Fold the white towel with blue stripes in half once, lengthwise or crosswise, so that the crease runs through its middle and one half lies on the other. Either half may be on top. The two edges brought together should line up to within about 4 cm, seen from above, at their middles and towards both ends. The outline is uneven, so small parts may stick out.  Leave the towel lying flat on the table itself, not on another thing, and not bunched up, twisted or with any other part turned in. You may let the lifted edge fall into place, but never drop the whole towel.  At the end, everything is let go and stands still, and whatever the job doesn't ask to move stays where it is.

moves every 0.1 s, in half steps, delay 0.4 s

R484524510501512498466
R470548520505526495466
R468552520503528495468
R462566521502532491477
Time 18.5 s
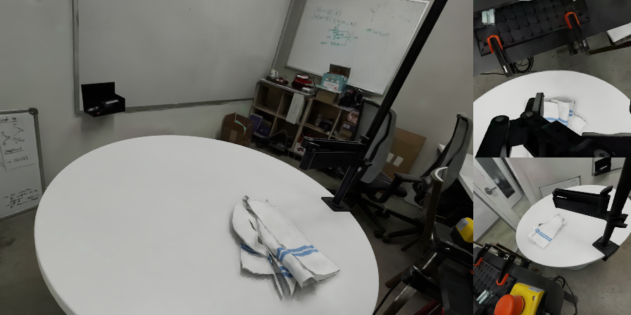C524 R592501328498595469419480445084e669402262

R459574524502538491486
R462566521502534491495
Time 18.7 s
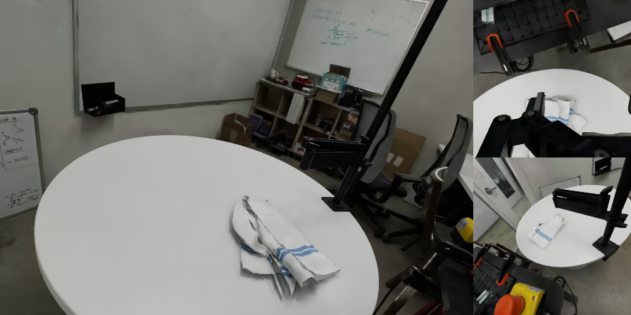C524 R591503330496596471417481448073e669401262

R464572521502536491500
R464578523502538491500
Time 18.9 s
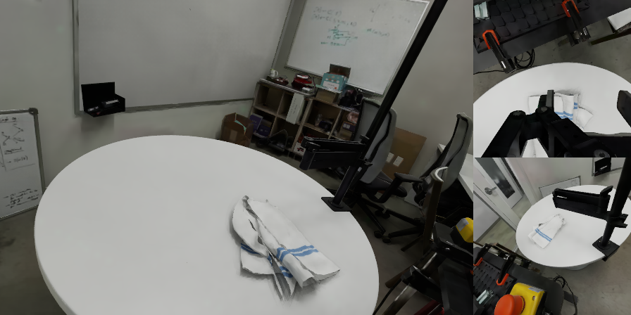C524 R589507331495596473413482454055e666400265

R470566520502534491500
R472574519502536491500
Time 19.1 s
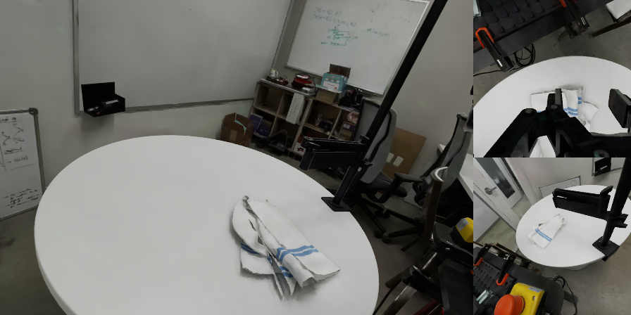C524 R586512333494597475409484461050e662398268

R468580520504540491500
R473572517502534491500
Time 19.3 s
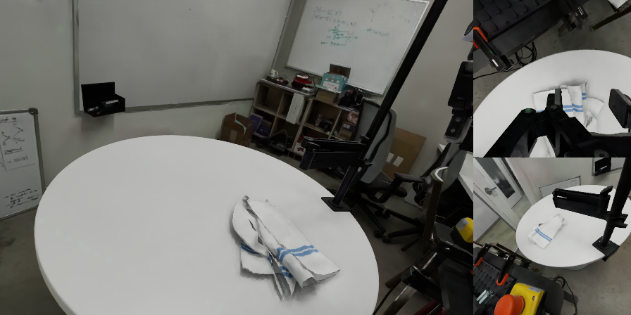C524 R583517334493597476406486469050e658396271

R475580514502536491500
R473586517502540491500
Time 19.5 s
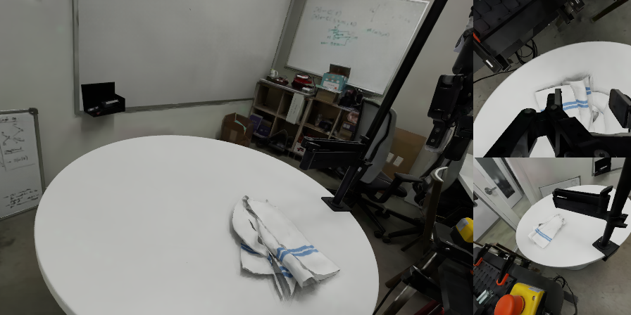C524 R581522336493597478404487476050e654394275

R477574514502534491500
R478582511502536491500
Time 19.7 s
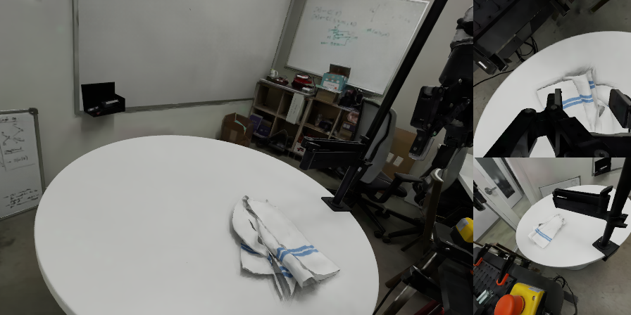C524 R579527337492598481402489485050e649393279

R474588512502538491500
R476576510502534493500
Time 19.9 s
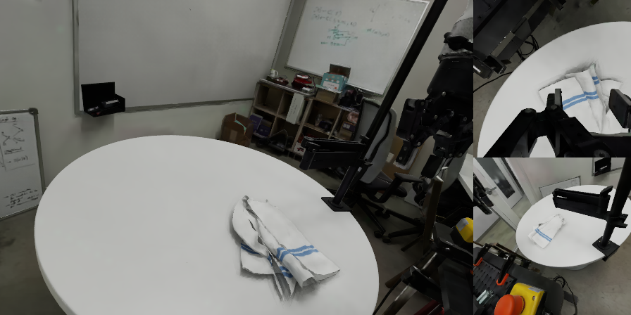C524 R577534339492598483400491496050e643392284

R475584508502536493500
R471590509502540493500
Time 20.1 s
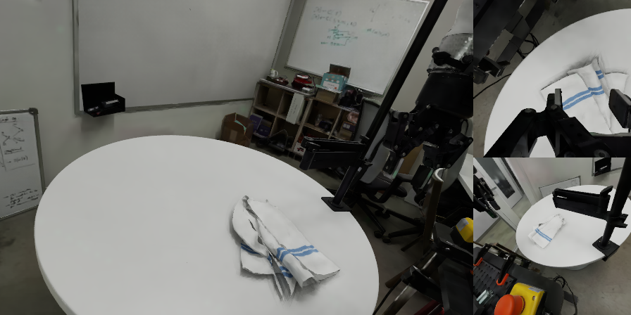C524 R577538340492598484400492501050e639392288

R471578509501534494500
R473588508502536491500
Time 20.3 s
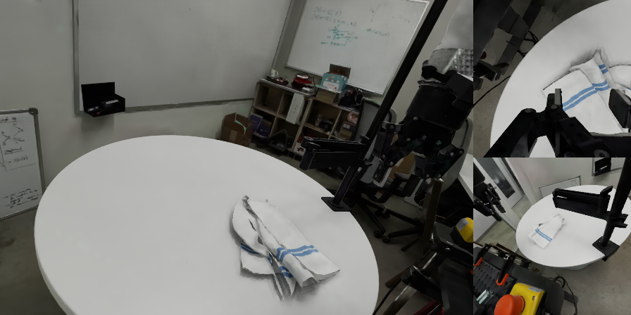C524 R576544341492599487401494510050e633393292

R472594511502538491500
R473584508502534493500
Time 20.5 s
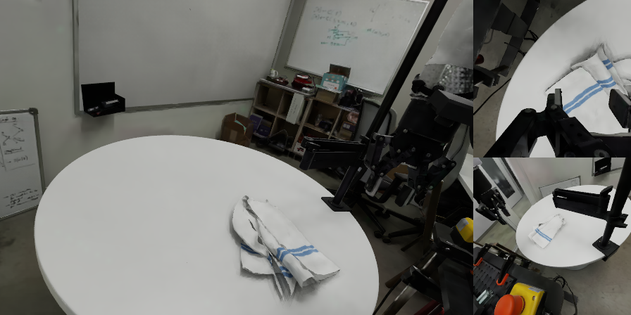C524 R575549341492599489402495519050e628394297

R475592506502536493500
R477598508504540493500
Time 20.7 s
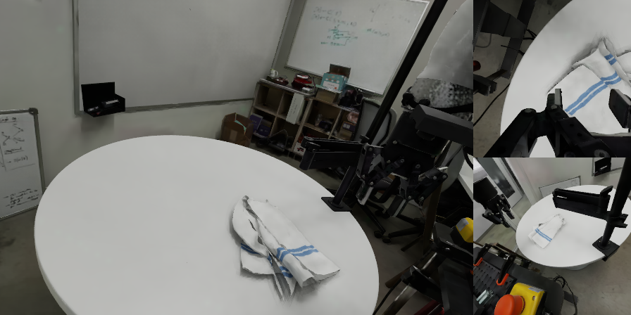C524 R574555342493599491404496529050e620396303

R479586505503534495500
R481592505502534493500
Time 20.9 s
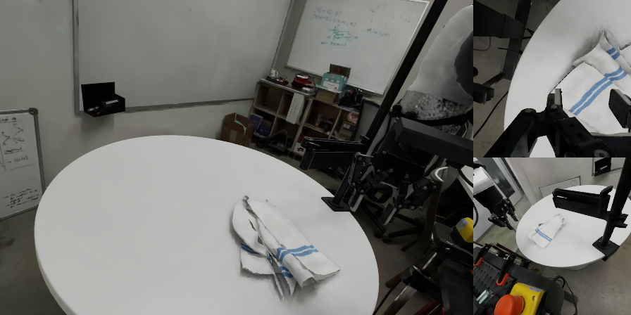C524 R573560342494600492406497535050e616398306

R481590505503534495500
R483584506503534495500
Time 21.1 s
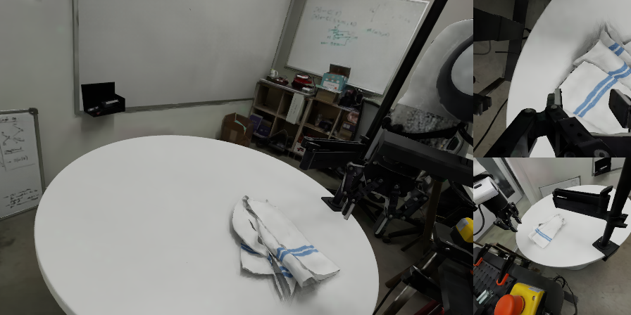C524 R573565343495600494410498543050e610402311

R484566504501526498500
R486558503501524498500
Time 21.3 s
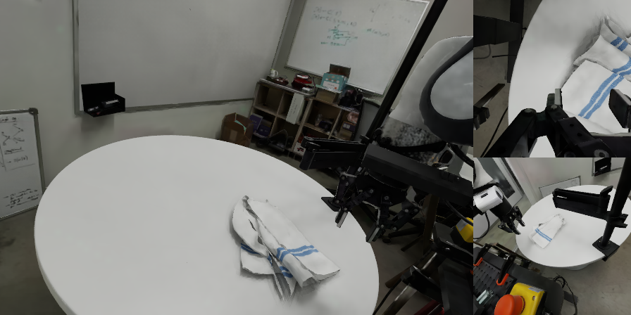C524 R572571343496600495413499550050e604406315

R487548505501522498500
R487544505501520498500
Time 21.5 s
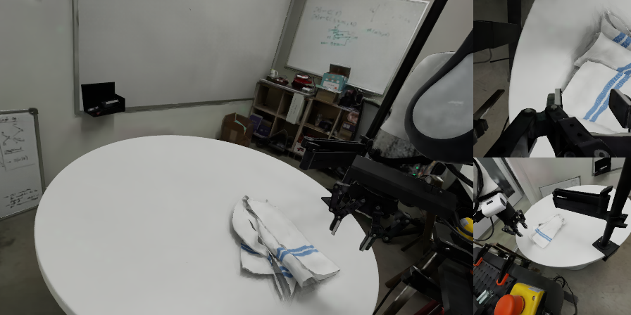C524 R572578343498600497418500557050e598412319

R488540503502518500500
R488536501502516500500
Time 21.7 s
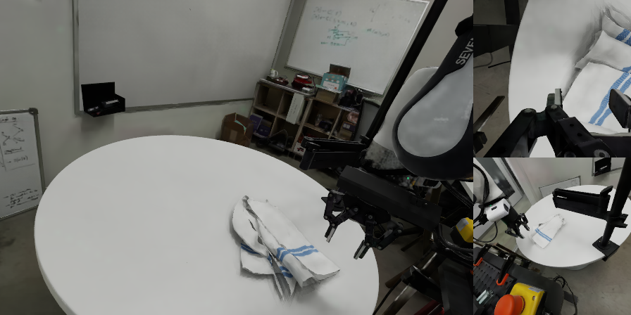C524 R571581343498600498420500560050e596414321

R489532498502514500500
R490530500502514500500
